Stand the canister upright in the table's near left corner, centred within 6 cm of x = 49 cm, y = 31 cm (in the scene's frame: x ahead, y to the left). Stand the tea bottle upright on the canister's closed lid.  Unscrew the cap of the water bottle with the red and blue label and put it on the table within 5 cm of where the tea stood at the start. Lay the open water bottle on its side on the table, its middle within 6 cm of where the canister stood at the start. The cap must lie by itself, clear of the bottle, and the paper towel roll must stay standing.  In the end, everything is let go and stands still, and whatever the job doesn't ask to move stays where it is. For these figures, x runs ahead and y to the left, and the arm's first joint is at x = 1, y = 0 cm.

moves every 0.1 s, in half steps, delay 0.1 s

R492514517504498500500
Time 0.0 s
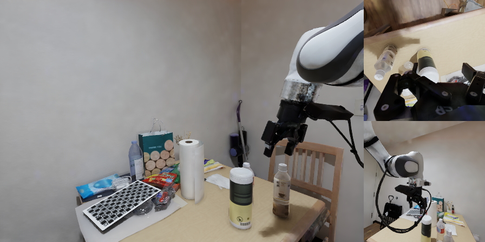C508 R571552377481597514410488459089e633448269

R481528533508494497500
R465552562514490496500
R452572582519486493500
R447582597521484492500
R446586602523482491500
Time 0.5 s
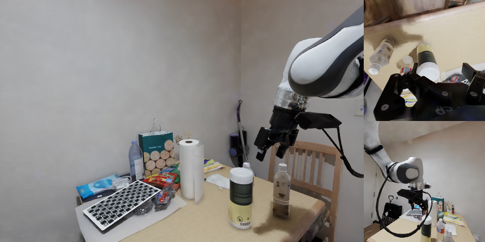C508 R566558384480596520411491455089e628447276

R452572593518484491500
R461556581516488492500
R472532557510492494500
R484512538507494496500
R490498525503494498500
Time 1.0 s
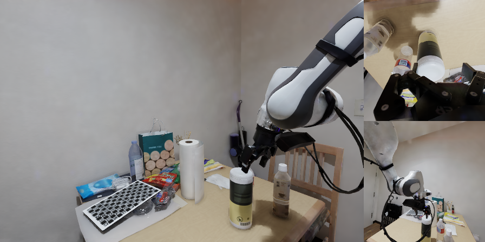C508 R560570396482594528414499449089e615446293

R493492516503496498500
R494490513
R497492511
R498496508
R499498506
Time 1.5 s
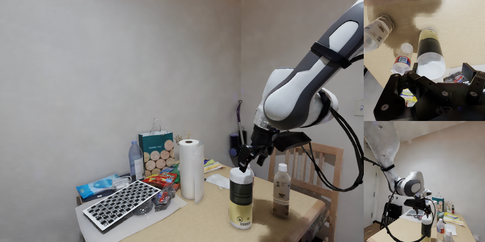C508 R559570398483594529415500448089e614447294

hold
hold
hold
hold
hold
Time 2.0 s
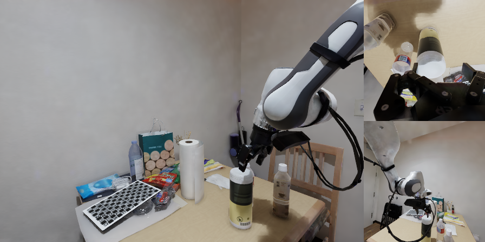C508 R558570398483594529415501448089e614447295

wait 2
R511522507
R522544512
R517564520
R510576524
R496570531
R484560536
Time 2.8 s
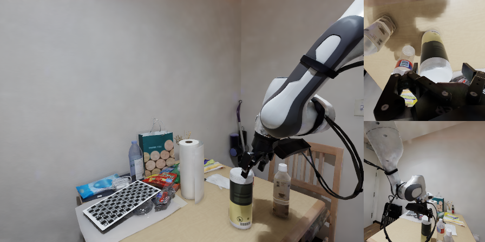C508 R561578400483594528415501448089e610448300

R474544542
R470532542
R469524545
R469520545
R472520546
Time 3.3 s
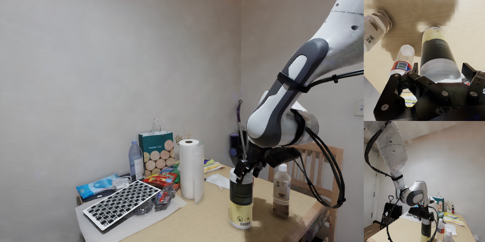C508 R558585406484595528415501447089e602452309

R474520545
R481516533
R489510523
R496504512
R500500507
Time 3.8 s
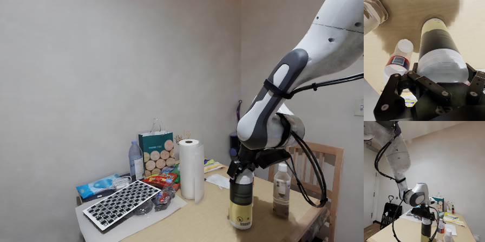C508 R554588411484595528415501447089e598455314

R500498504
R500498504
R500498504
hold
R500500500501500502460
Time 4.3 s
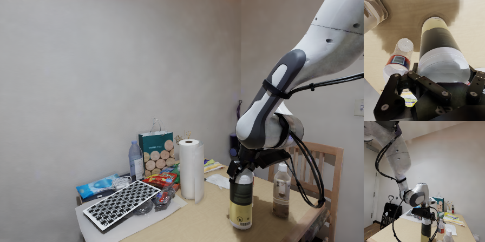C508 R554588412483594529415501448089e598455315

R500500500501500502460
R502500499500500500460
R502502499500500500460
R502502499500500500460
hold
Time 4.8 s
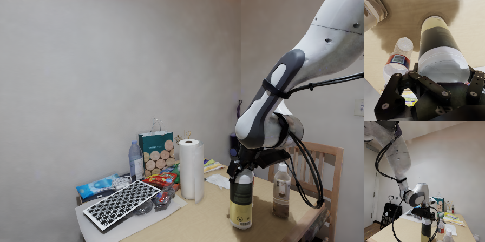C508 R554588412482594529415500448086e598455315

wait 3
R499472494
R495444492
R459438453500494500490
R424434415498490501490
R392444376498486501490
R382458355497486502490
R385468348497486502490
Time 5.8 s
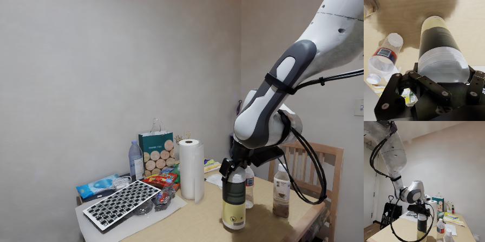C508 R542583404481594529419502442086e598453310

R389472352498486501490
R393472357498486501490
R393472362500486500490
R392472364501488502490
R392472367500488500490
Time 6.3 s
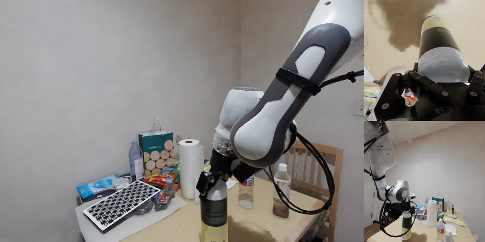C508 R518583378477594525426500432086e597451302

R393474369500488500490
R392474372500488500490
R390472380502488499490
R389474385502488499490
R403486407502490496490
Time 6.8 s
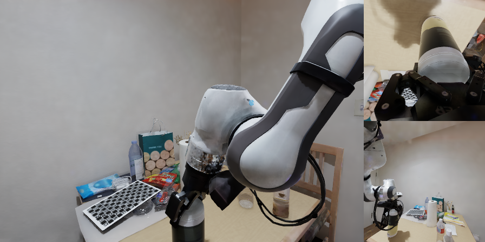C508 R497581352473594522435499424086e593451298

R415496428502494496490
R444516462
R465532486
R483524503
R487510510
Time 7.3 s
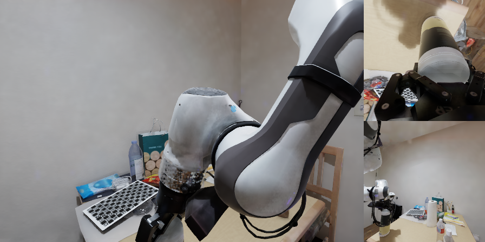C508 R486585338473594519439499421086e587453297

R489494512
R487484510504504502490
R489480509504504502490
R488480507
R492482505
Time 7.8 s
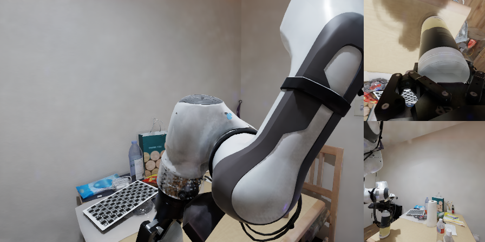C508 R485587339474594520439500421086e585455298

R497488502
R502492499
R506496499
R507496500
R507496500
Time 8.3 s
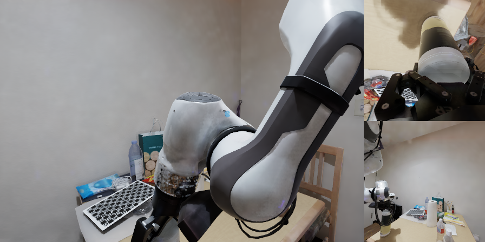C508 R484585340473594521438500422086e585455298

R507496500
R506498499
R503498498
hold
hold
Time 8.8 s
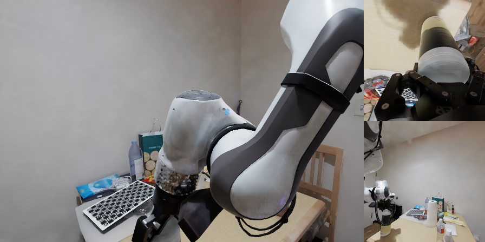C508 R484585340474594521438500422086e585454298

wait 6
R502510499
R502516499
R500520500
R498522501
R494518501
R490516504
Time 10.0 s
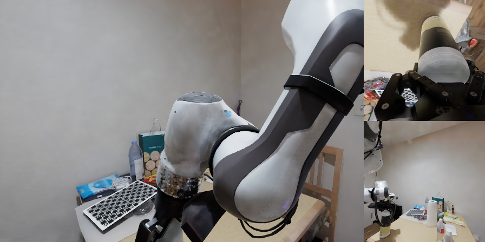C508 R486586339475594521438501422086e585454298

R489512505
R489512505
R489510505
R489510505
R489510505
R489508505
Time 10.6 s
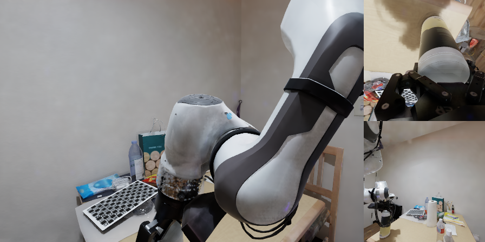C508 R486587339474594521438501422086e585455298

R492504505
R493500504
R495498503
R494498501
R496498500
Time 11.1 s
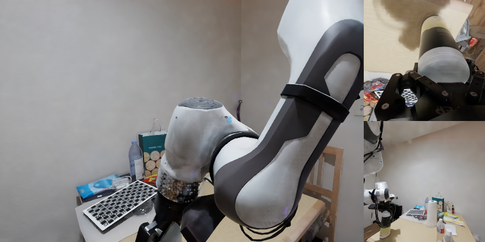C508 R485588340474594521438500422086e584455298

hold
hold
hold
hold
R503500501502500499514
hold
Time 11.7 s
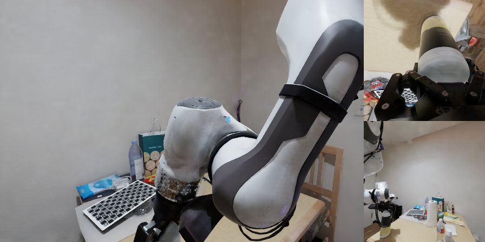C508 R484588340473594521438500422086e583455298

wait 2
R506504499
R508506497
R508506497
R508506497
R508506497
R508506497
R519484486
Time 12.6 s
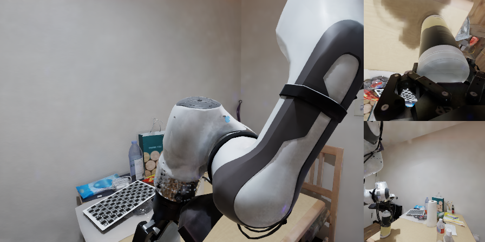C508 R484588340473594522438501422089e584455298

R532462476
R546436464
R558414457
R573404459
R584402464497500499500
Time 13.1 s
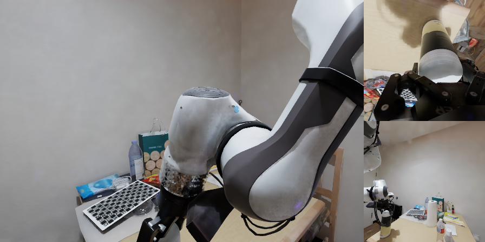C508 R488582337474594523438502422089e590452295

R606414500493502497500
R623426535492500495500
R638444570491500494472
R647458592491500494472
R648472601491500494474
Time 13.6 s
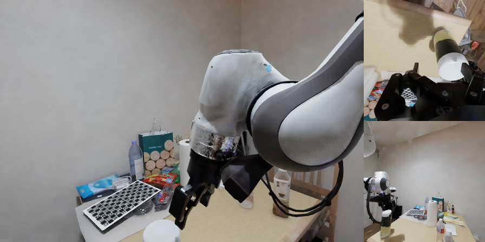C508 R506570342478596520435502424081e609447289

R646480602490500495485
R641484598490498495495
R637486599490498495500
R632486599490498495500
R630486600491500496500
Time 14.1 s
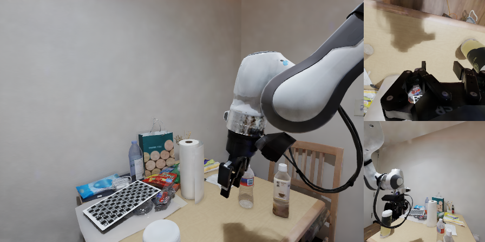C508 R534568363486598515433502426060e620446289

R628486604491500496500
R626482608491500496500
R622480613490500495500
R619482617490500495500
R618486622491500494500
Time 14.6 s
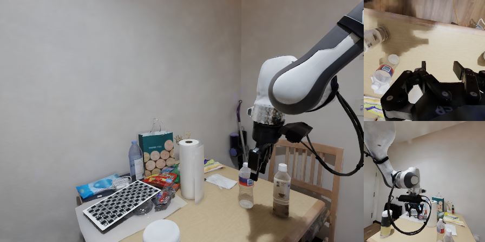C508 R560567382491599510431501428060e624446291

R619492627491498494500
R621496630492498491500
R622498632492500491500
R617502632492500491500
R614504631492500491500
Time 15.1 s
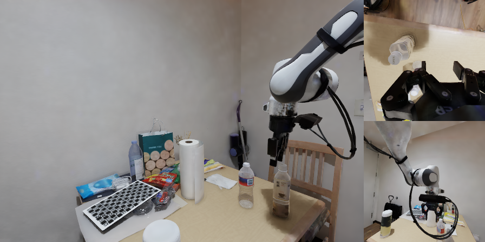C508 R585566402496600504429500430060e620447298

R594506613492498491500
R573506598493496493500
R539506570497496495500
R513502548
R497500530
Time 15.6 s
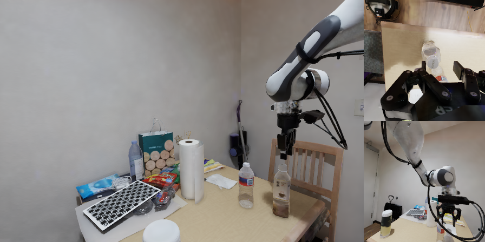C508 R602567417501600500428501431060e610450309

R494496520500494504500
R492494517500494504500
R492492517500496504500
R495494515
R497498511
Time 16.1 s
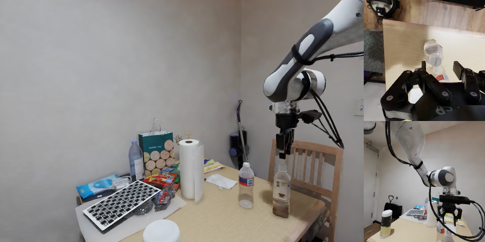C508 R602567419501600500429501430060e608451311

R499502506
hold
hold
hold
hold
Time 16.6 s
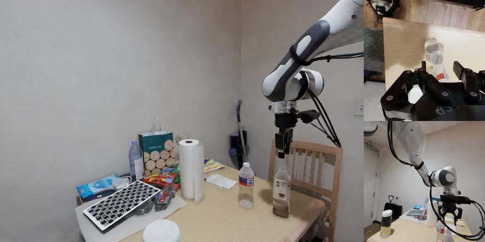C508 R602567420501600500429501430060e607452312

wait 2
R499522498
R499546498
R499560498
R501568502
R503564501
R504556502
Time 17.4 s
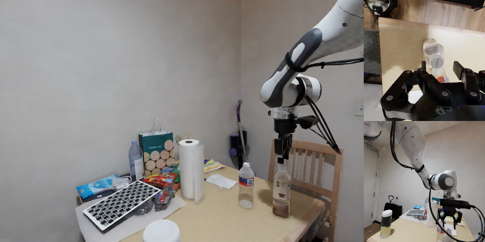C508 R601574420501600498429499430060e605453315

R503538501
R503522501
R503510501504498502460
R503506501504498502460
R503504501506498501460
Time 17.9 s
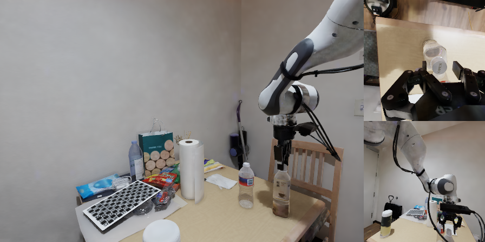C508 R601579420501600498429499430052e602455318

R502504499506500501460
R500504496503500501463
R499502494501500502469
R499502494501500502469
R499502494500500500469
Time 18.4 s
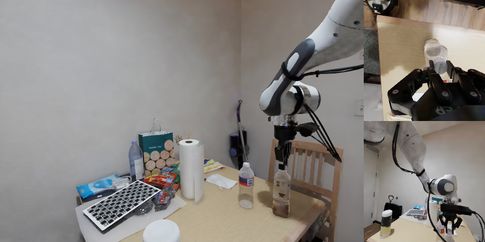C508 R602579420501600500429501430031e603455318

R499502494
R500502496
R500502496
R501502497
R497470495
R493436493
R457404465
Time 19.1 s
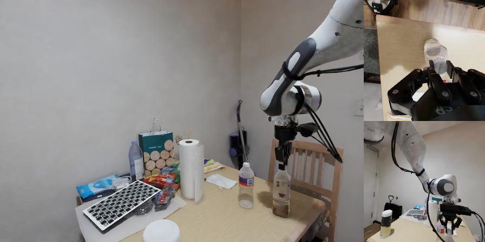C508 R601579420500600501429501429031e604454316

R422376443
R388364419
R372368400
R370376393
R376384391
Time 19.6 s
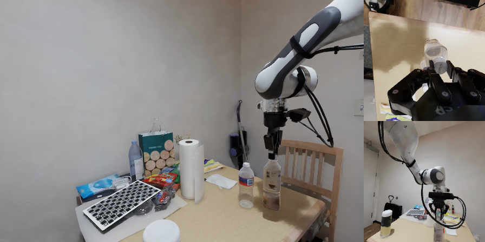C508 R584562410501600500431500428031e611449305

R381388392
R385390397
R387392401501506497490
R389392404501506497490
R389392409502506496490
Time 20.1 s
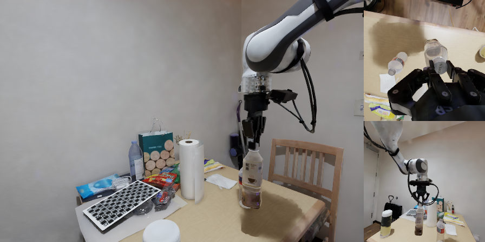C508 R557545389498600499431498428031e620446293

R388388414501506494490
R383386417501508494490
R378386418501508494490
R371394418500508496490
R366402414500508496490
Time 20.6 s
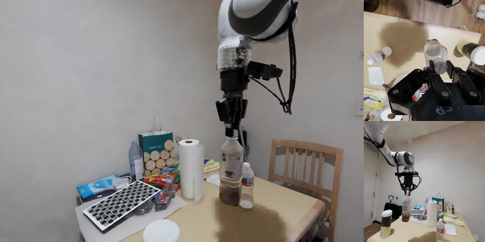C508 R533529370498600501432500427031e621446288

R359420413498508497490
R352436413497508495490
R346458415496508493490
R343474414496508493490
R351488423497508492490
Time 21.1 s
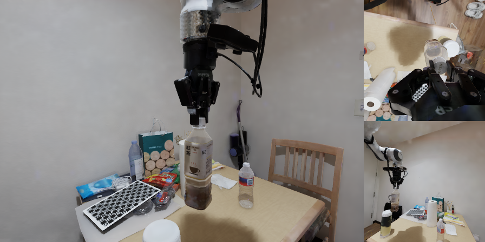C508 R508518349497600501432499427031e613446288

R362496430499508494490
R401512458499508494490
R436526481497508495490
R466518502497508495490
R480502513499508498490
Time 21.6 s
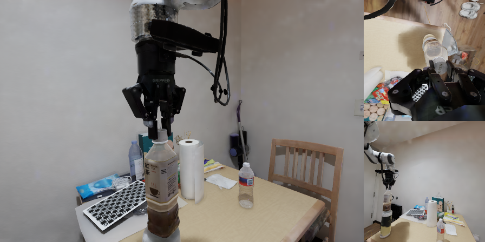C508 R489523336500600501432501427031e601448291

R483488515500508500490
R485480514500508500490
R485478514500508500490
R487480513500508500490
R490492511500506500490
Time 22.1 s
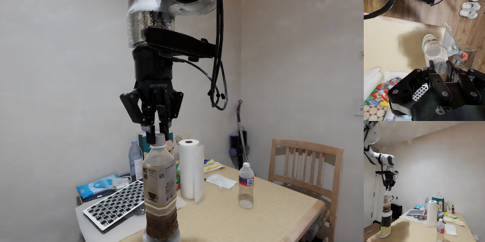C508 R488524336500600501431501428031e599449291

R495506508
R499516503
R500518500
R499512498
R499506498
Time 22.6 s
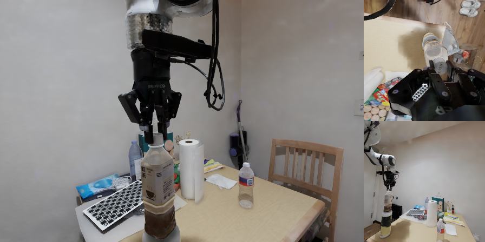C508 R487525338500600501430501429031e597449292

hold
hold
hold
R499500498498502501529
R499500498498502501529
R499500498500500500529
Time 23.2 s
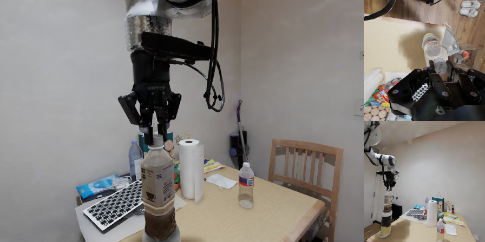C508 R487525338501600500429501429035e597449292

R500502500500500500521
R502504499500500500512
R502504499
R502504499
R502504499
